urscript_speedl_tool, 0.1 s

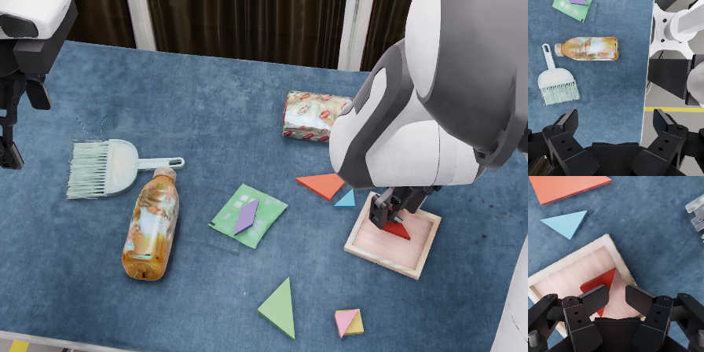R 217 804 537, 4 100 -5, 81 -1 59, 24. L -264 524 458, 2 100 -4, -11 -4 -99, 85. Camera 820, 0 80 60, 100 0 0

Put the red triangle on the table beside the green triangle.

speedl(in_tool([-0.002, -0.043, -0.084, 0.02, 0.09, 0.29]), a=5) # right
rq_move(182) # right
speedl(in_tool([0.000, 0.000, 0.000, 0.00, 0.00, 0.00]), a=5) # left
rq_move(0) # left
